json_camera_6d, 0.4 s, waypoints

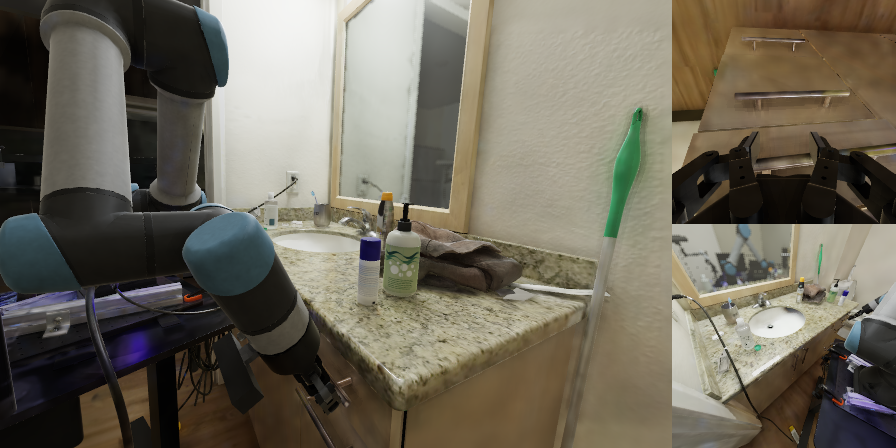R -25 247 418, 28 79 54, -56 -32 76, 50. Camera 217, 4 -99 -15
{"arm": {"position": [-0.025, 0.247, 0.418], "rotation": [-0.776, 0.519, -0.357, -0.565, -0.321, 0.761], "gripper": 0.050}}

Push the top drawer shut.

{"arm": {"position": [-0.020, 0.247, 0.421], "rotation": [-0.774, 0.523, -0.357, -0.566, -0.319, 0.760], "gripper": 0.050}}
